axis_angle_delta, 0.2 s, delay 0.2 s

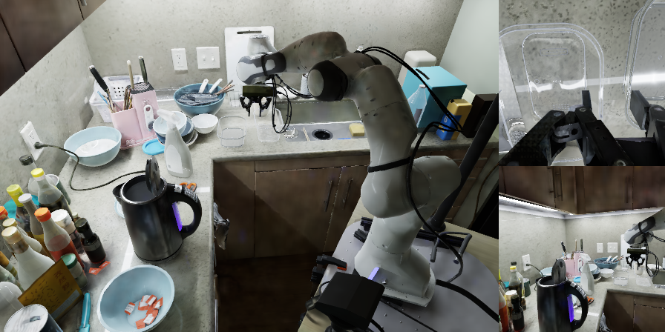R 654 -421 274, 8 -6 -100, 86 51 3, 44. Camera 51 690 984, 39 -68 -62, -87 -49 0

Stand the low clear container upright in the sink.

position: 2.0 1.9 0.3; rotation: -0.49 0.67 -0.56 2.0; gripper: 4.4
